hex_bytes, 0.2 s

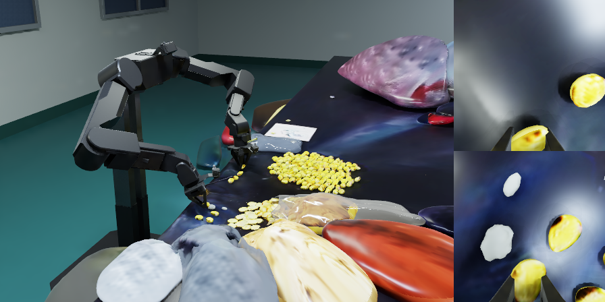R -81 756 1526, 42 91 5, 10 1 -99, 16. L 66 765 1907, 8 99 -11, -81 0 -59, 20. Camera 790, 0 34 94, 100 0 0

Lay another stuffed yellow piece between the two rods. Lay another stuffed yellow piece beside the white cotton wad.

7E7813835800800800E3B7F67FA81A800800800D90
